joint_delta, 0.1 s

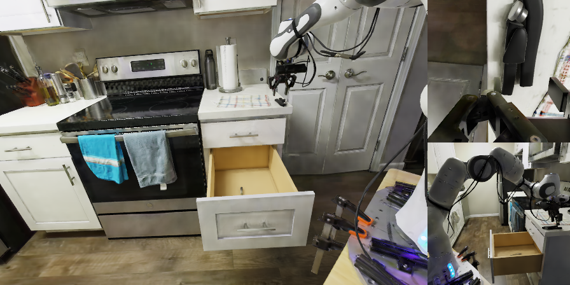R joints -35 35 7 -86 -9 134 19, 663 -383 48, 16 -15 -97, 67 74 0, 58. Camera 68 607 326, 69 -58 -44, -67 -74 -7

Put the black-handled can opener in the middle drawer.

R501518495486491539507501
